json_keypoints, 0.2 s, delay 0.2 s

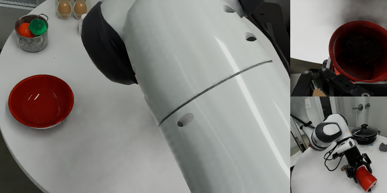R 518 -282 58, -10 -60 -80, 98 -18 2, 81. Camera 1 197 862, 55 -18 -81, -10 -98 15
{"arm": {"points": [529.5, -209.9, 153.6, 467.8, -272.3, 57.4, 567.2, -291.0, 58.9]}}

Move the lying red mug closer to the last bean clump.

{"arm": {"points": [527.7, -210.7, 144.3, 485.4, -278.3, 49.7, 545.2, -288.4, 49.6]}}
